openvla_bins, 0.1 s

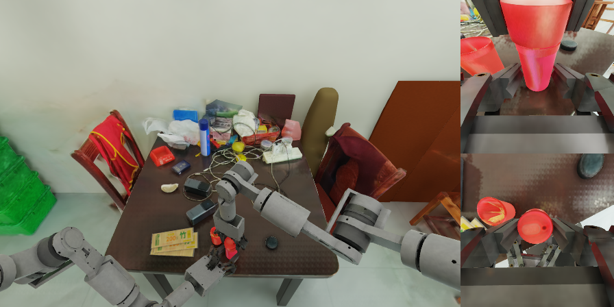R 4 336 821, 5 69 72, 87 33 -37, 50. L 1 385 859, 57 -14 81, 77 43 -47, 47. Base. Camera 900, 0 -73 -68

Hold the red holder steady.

128 129 128 137 132 124 152 128 128 128 128 128 128 151 128 128 128
